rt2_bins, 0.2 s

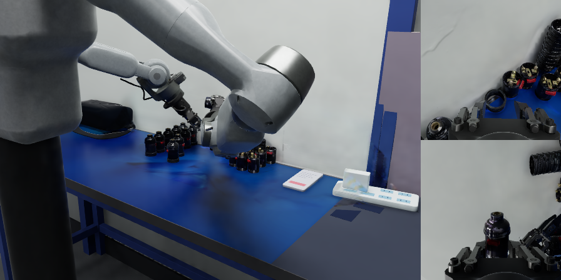R 548 -87 203, 78 63 4, -3 11 -99, 34. L 667 8 54, 48 -43 -76, -65 -76 2, 48. Camera -461 -743 475, 79 52 -31, 55 -83 0

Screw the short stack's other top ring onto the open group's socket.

0 130 125 129 171 153 138 198 128 128 128 128 128 128 118
